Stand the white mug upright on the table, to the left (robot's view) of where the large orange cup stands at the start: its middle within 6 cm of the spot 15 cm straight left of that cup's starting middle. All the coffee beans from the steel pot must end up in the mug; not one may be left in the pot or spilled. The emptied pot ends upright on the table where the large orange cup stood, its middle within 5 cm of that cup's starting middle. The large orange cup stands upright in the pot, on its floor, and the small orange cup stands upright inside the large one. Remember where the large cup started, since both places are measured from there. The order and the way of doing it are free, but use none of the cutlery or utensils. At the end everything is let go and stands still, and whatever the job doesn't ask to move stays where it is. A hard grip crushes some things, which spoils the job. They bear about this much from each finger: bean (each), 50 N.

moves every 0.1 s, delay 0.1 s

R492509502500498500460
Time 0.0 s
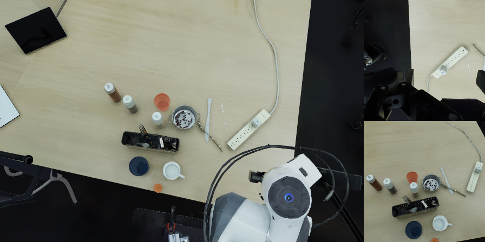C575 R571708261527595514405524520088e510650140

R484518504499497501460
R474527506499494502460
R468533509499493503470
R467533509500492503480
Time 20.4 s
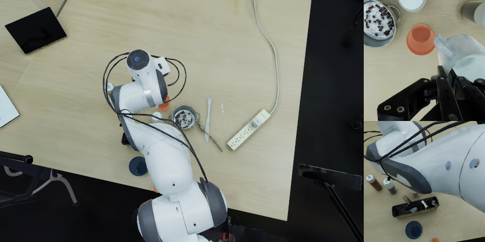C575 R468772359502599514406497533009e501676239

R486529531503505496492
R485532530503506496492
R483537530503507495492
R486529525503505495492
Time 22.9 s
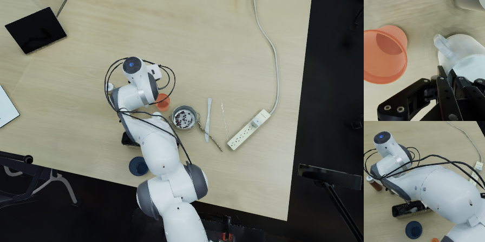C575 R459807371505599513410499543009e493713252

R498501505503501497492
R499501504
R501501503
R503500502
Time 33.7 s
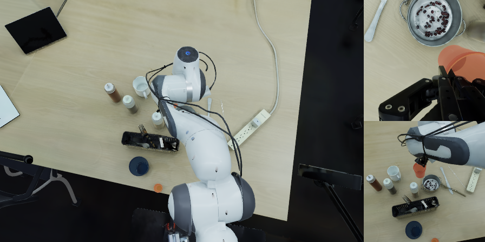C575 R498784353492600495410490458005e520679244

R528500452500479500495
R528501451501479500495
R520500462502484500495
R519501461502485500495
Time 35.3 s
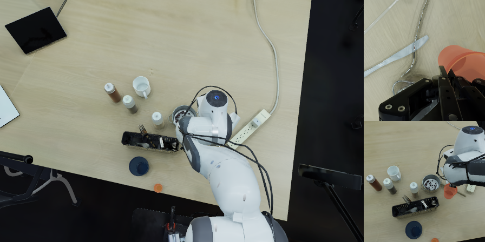C575 R524793312495599489445488417005e530658224

R510514464503486500495
R510516464503486500495
R509515468503488500495
R506515476503489500495
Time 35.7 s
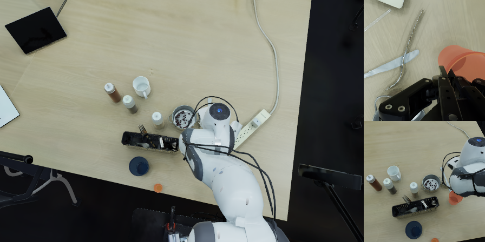C575 R527799303496599488454488412005e531656221

R504514483503491500495
R502513489503492500495
R501513492503493500495
R501513495502494500495
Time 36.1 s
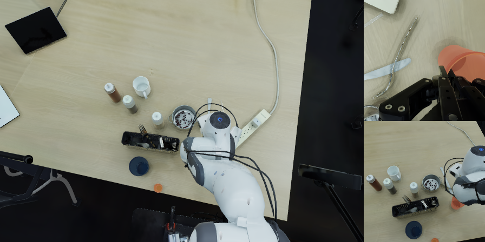C575 R528803297497599489460488409005e532656220

R501512497502495501495
R502513499502496501495
R502513500502497501495
R502514501502497500495
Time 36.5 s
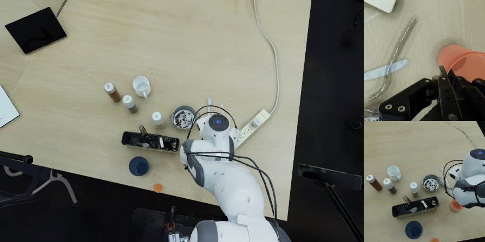C575 R528806296497599488463488408005e532657222

R502513501502497500495
R502510502503498500495
R501507502503498500495
R501504502
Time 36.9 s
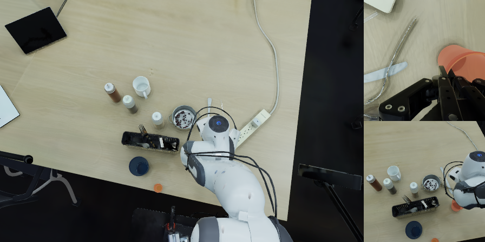C575 R529808296497599489464488408005e533658223

R500503501
R500503501
R500503501
R500503500
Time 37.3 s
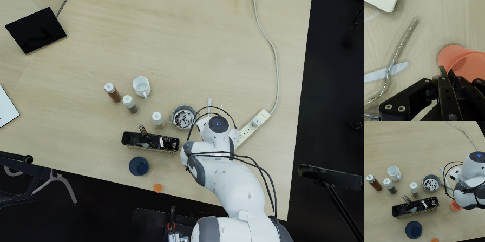C575 R529808296498599490464489407005e533658223

R500502500
hold
hold
hold
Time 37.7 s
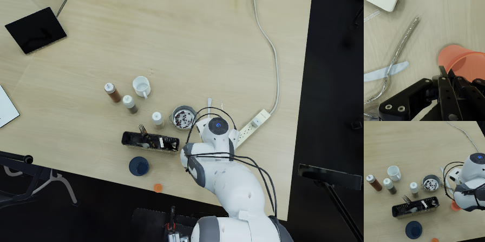C575 R529809296498600491465491407005e533658223

hold
R500500500500500501539
R500500500500500501539
R500500500499501501536
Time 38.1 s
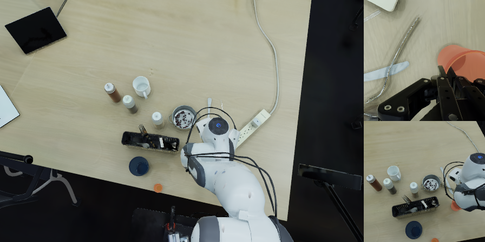C575 R529809296498600491465491407013e533658223

R500500500499501500526
R500489501499501500516
R501478502499501501506
R498469506501496499500
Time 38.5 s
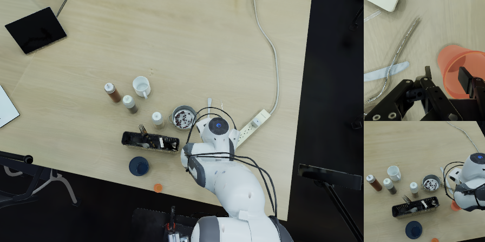C575 R529809297498600491465491407044e533658223

R494461508502490498500
R487463512504484497500
R482468514505479495500
R481477515505476493500
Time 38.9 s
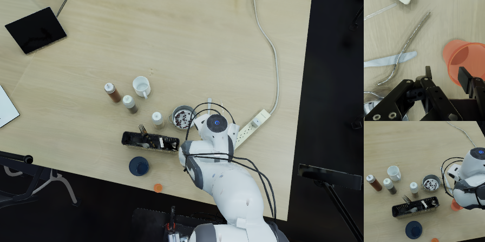C575 R527801301500600495475495403044e531656220

R480484515505475492500
R480488518505475492500
R480491520505474492500
R482492522505474491500
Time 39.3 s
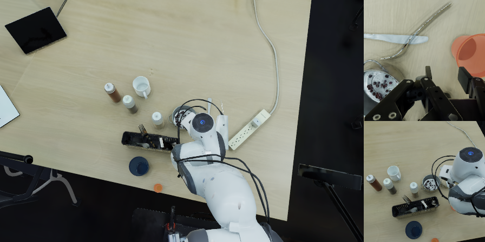C575 R521798305507600501500501400044e528654218

R482494524505474491500
R482496525505475490500
R482498527505475490500
R482499527504477490500
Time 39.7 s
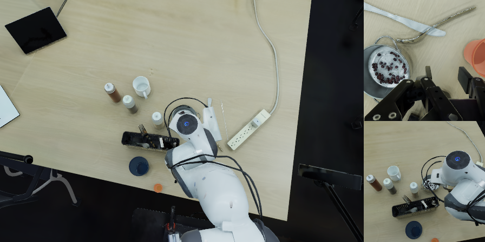C575 R516796311515598510527505404044e525655219

R483499526503480492500
R486500524502484493500
R490500521501488494500
R493500518501492495500
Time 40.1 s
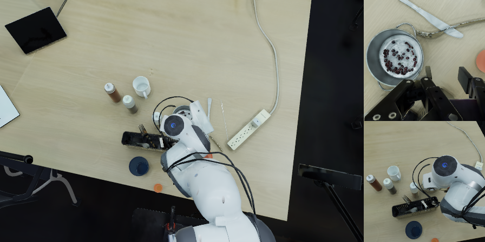C575 R510795316520597516546506411044e523656222

R494500516500494496500
R495499514500495496500
R495499514500495496500
R495498513500495495500
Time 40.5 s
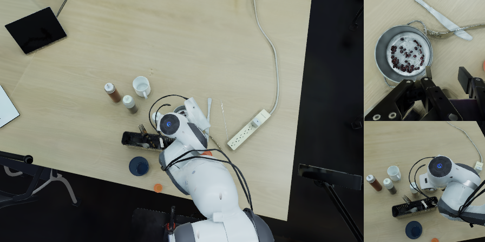C575 R508795319520596519552505415044e522657223

R496498512500496495500
R497499510500497496500
R499499508500498497500
R501499506500499497500
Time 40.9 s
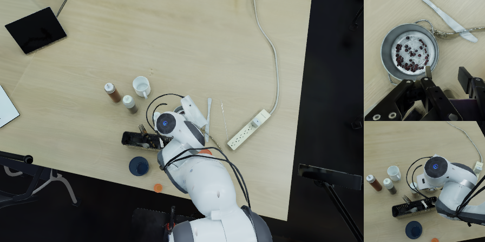C575 R506795321521596520556505417044e521658224

R502499505
R502499505
R501499505
R501499504
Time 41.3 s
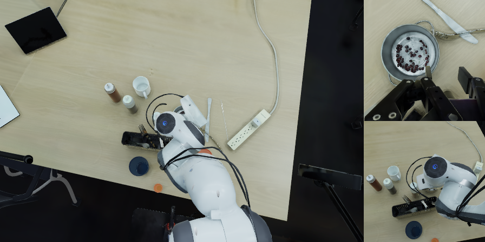C575 R506795322522595520557504418044e521658225

R500499503
hold
hold
hold
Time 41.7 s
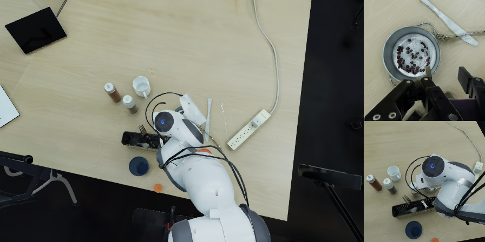C575 R506795323523595520557503418044e521659225

hold
hold
hold
hold
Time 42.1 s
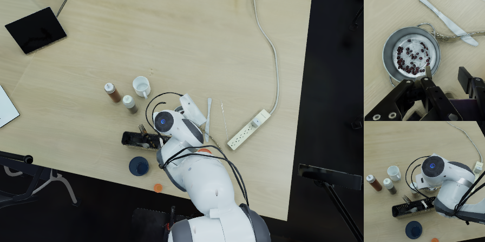C575 R506795323524595520557503418044e521659225

R502509501
R505517503
R508526506
R508532510
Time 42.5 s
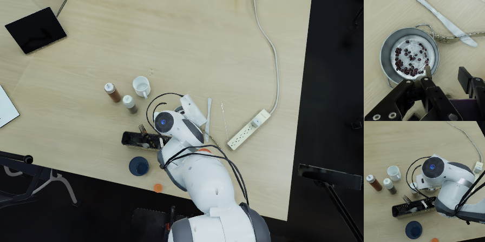C575 R508797322525595520556502417044e521660227

R506533513
R504531514
R500523512
R499519510
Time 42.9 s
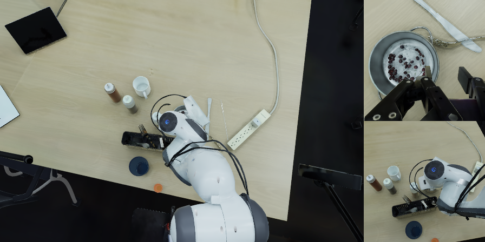C575 R511806324526595519556501417044e522664232

R498515508
R499513507
R498510506
R498509506
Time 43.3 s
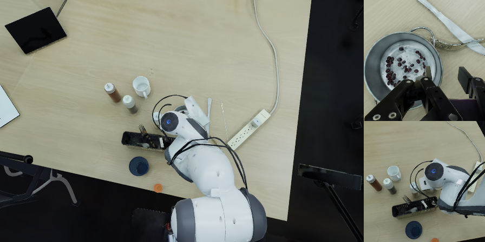C575 R512811325526595519556501417044e522668235

R498509505
R498510505
R499510505
R498509505
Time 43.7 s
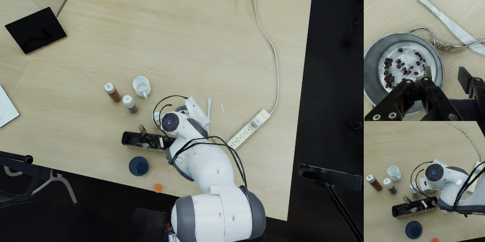C575 R513813326526595519556501417044e522669237

R497506505
R496503504
R496501504
R496500504
